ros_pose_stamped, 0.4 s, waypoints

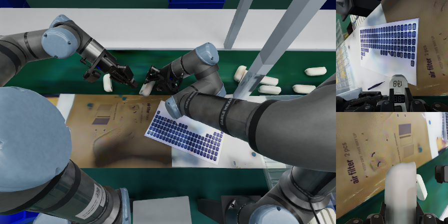R 528 72 142, 9 71 -70, 24 67 71, 39. L 499 134 185, -25 -67 -70, 25 66 -71, 18. Camera 88 -10 774, 43 0 -90, 0 -100 0
right_pose: {position: {x: 0.5285, y: 0.0716, z: 0.1422}, orientation: {x: -0.129, y: -0.913, z: -0.387, w: 0.004}}
right_gripper: {position: 0.0387}
left_pose: {position: {x: 0.4988, y: 0.1343, z: 0.1848}, orientation: {x: -0.164, y: -0.908, z: 0.379, w: 0.068}}
left_gripper: {position: 0.0181}

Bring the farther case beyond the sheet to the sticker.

right_pose: {position: {x: 0.5285, y: 0.0717, z: 0.1423}, orientation: {x: -0.131, y: -0.913, z: -0.387, w: 0.005}}
right_gripper: {position: 0.0000}
left_pose: {position: {x: 0.4935, y: 0.1258, z: 0.1718}, orientation: {x: -0.163, y: -0.908, z: 0.379, w: 0.069}}
left_gripper: {position: 0.0081}
